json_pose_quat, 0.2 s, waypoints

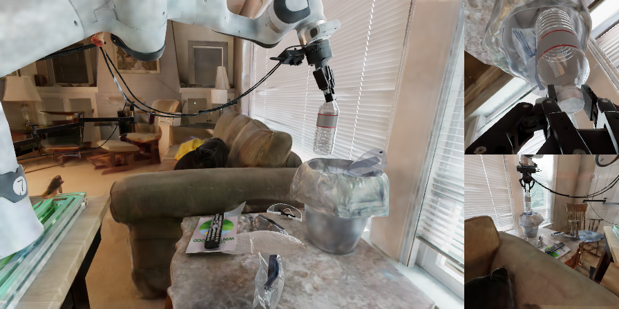R 819 144 484, 27 -23 -93, 78 62 7, 32. Camera 326 -478 483, 26 93 -25, 96 -27 2
{"arm": {"position": [0.819, 0.144, 0.484], "rotation": [0.175, 0.431, 0.884, -0.046], "gripper": 0.032}}

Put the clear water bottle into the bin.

{"arm": {"position": [0.819, 0.143, 0.479], "rotation": [0.177, 0.432, 0.883, -0.048], "gripper": 0.000}}
